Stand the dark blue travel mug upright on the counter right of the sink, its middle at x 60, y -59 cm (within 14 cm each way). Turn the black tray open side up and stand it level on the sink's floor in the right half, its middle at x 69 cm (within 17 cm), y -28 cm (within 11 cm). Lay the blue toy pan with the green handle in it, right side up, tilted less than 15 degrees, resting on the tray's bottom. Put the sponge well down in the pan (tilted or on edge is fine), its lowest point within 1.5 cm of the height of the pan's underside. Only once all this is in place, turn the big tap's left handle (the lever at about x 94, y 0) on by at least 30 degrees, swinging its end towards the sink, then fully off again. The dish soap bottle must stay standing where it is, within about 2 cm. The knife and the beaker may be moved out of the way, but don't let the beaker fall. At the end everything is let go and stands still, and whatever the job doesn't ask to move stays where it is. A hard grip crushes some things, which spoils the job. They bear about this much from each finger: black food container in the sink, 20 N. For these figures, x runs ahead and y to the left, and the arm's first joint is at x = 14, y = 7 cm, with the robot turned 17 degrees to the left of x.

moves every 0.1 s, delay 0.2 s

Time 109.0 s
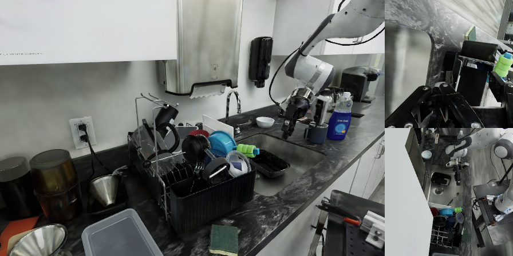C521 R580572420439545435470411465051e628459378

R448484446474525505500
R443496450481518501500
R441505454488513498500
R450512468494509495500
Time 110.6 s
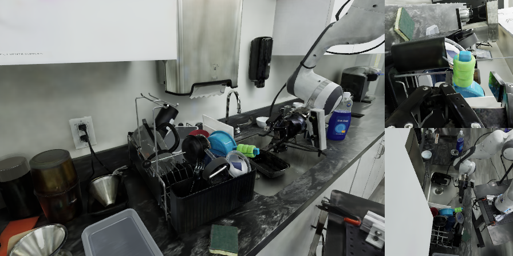C521 R552568394418520447474403504051e624453370

hold
hold
hold
hold
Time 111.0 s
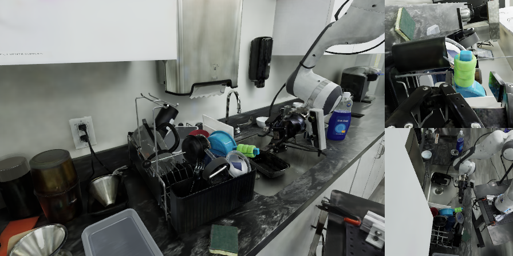C521 R551568394418520446474404504051e623453370

R494501496
R488502493
R479504487
R472505482
R472506481
R474506481
R481504486
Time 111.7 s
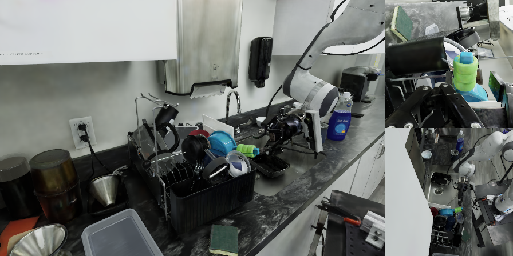C521 R545570390418520447473404505051e621453369

R486503490
R492502495
R496501497
R498501499
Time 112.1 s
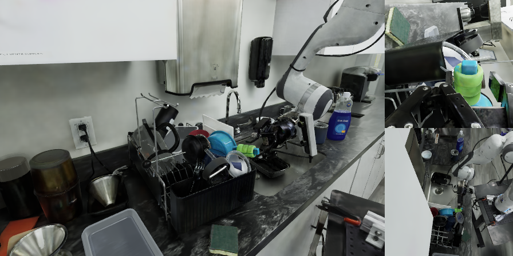C521 R540571387418520446473404506051e619453369

R498500499
R498500499
R498500499
hold
hold
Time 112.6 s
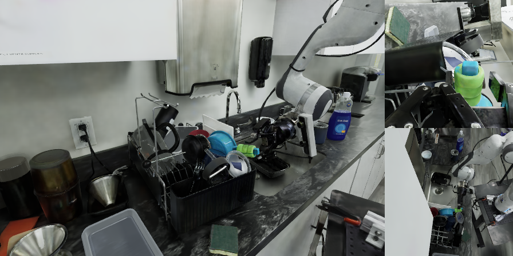C521 R540571387418520446473404505051e619453369

hold
hold
hold
hold
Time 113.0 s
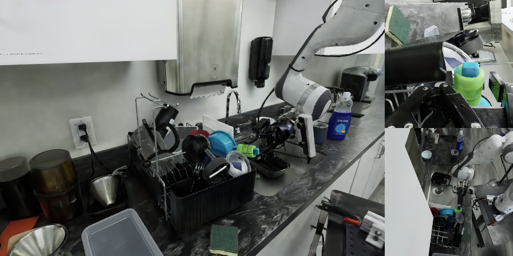C521 R539571386418520446474404504051e619453369

hold
hold
hold
R500500499500499500488
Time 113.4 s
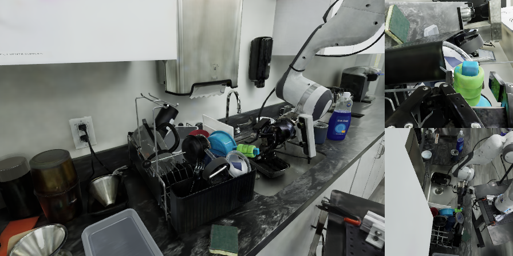C521 R539571387418520447474404504051e619453369

R500500500500499500488
R500500500500499500491
hold
hold
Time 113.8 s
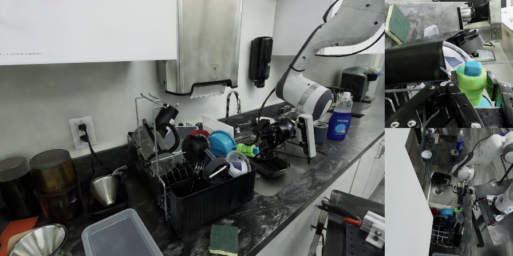C521 R539571387418520447474404504039e619453369

hold
hold
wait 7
R499498500499500499500
R499496501498500498500
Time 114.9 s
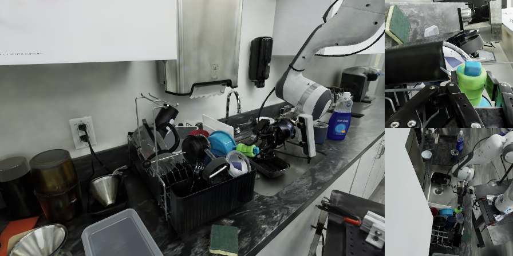C521 R539571387418520446474404503039e619453369

R498493501497500497500
R497490502495500495500
R497486502494500494500
R497482501494500492500
R497478501493500491500
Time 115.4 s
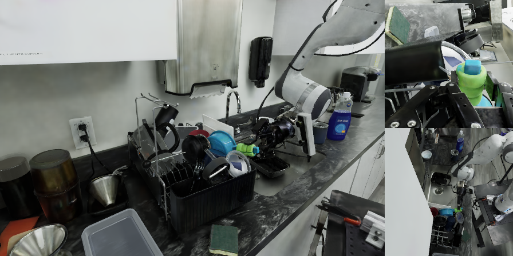C521 R539570387419521445471404506039e619453368

R497476500493500489500
R497475500493500489500
R497475499492500489500
R497475499492501488500
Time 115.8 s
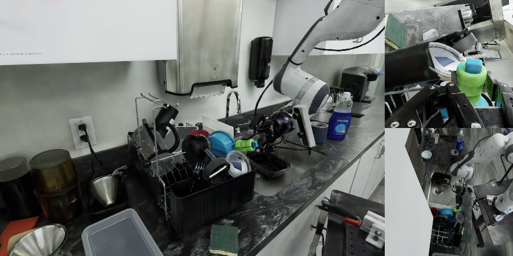C521 R538566388421523444464408512039e619451365

R496475500491501488500
R496476500492501488500
R496475500492500489500
R496475500493500490500
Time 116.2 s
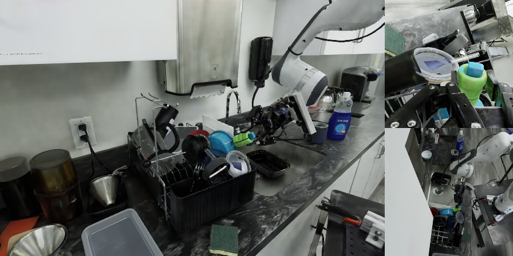C521 R537560389423527442454413520039e619448360

R496475500493500491500
R496473499494500492500
R497472499495501493500
R497467498496501495500
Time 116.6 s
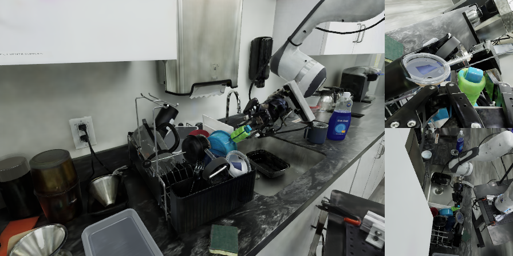C521 R536555390426529440448418524039e619447357

R498462497497501496500
R499457496
R498450496499501500500
R498451497501501502500
